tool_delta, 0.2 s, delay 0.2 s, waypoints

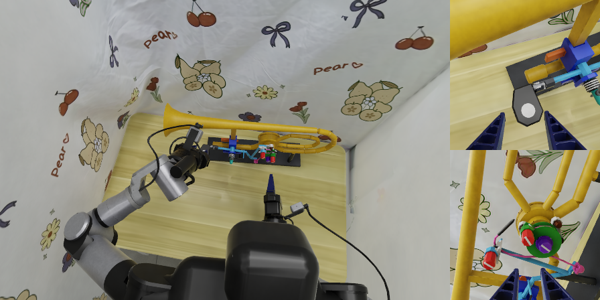R 184 1085 383, 10 3 99, 26 96 -6, 22. L -71 1040 474, 30 69 66, 91 0 -41, 39. Camera 1292, 1 91 41, 100 -1 0

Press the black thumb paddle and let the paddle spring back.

done
